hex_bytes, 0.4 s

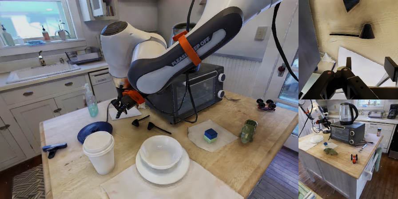R -96 319 533, -3 91 42, -78 24 -58, 57. Camera 418, -2 47 88, 100 5 0

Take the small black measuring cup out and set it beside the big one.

done
